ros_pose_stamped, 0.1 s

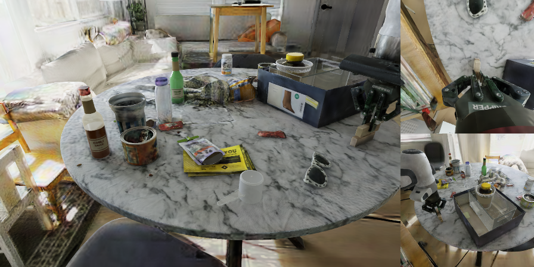R 329 -120 52, 1 0 -100, 93 -37 1, 15. Camera 290 578 355, 57 -66 -50, -76 -65 -2
pose: {position: {x: 0.3290, y: -0.1204, z: 0.0524}, orientation: {x: 0.827, y: 0.562, z: 0.002, w: 0.003}}
gripper: {position: 0.0149}

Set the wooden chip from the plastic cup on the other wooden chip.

pose: {position: {x: 0.3323, y: -0.1216, z: 0.0484}, orientation: {x: 0.828, y: 0.561, z: 0.002, w: 0.000}}
gripper: {position: 0.0000}
